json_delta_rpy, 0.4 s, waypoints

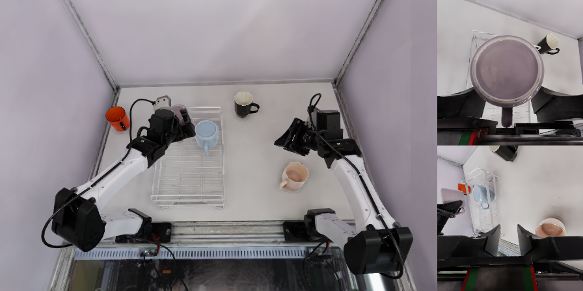R 260 -201 212, 61 45 -65, -5 -80 -60, 42. L 343 166 199, 84 -12 -53, 5 -95 29, 88. Camera -180 -4 953, 51 3 -86, 0 -100 -4

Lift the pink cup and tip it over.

{"right": {"position": {"x": -44.0, "y": -76.6, "z": -50.4}, "rotation": {"roll": -22.6, "pitch": 12.4, "yaw": -11.6}}, "left": {"position": {"x": 9.2, "y": 32.0, "z": -37.9}, "rotation": {"roll": 16.7, "pitch": -0.2, "yaw": 1.2}, "grip": 0.55}}
